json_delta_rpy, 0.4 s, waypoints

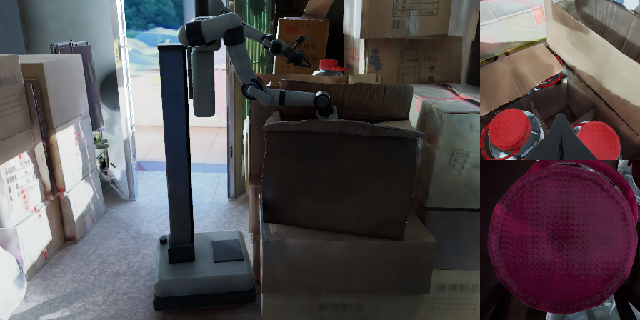R 583 -269 790, 37 -10 -93, -28 -96 -1, 88. L 540 115 1104, 65 -64 -41, -70 -71 0, 0. Base. Camera -57 -1870 1370, 12 93 -34, 99 -13 0

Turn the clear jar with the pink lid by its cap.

{"right": {"position": {"x": 1.6, "y": 0.9, "z": 37.6}, "rotation": {"roll": -1.5, "pitch": -1.4, "yaw": 2.5}, "grip": 1.00}, "left": {"position": {"x": 0.0, "y": 0.2, "z": -0.1}, "rotation": {"roll": 0.0, "pitch": 0.0, "yaw": 0.1}}}
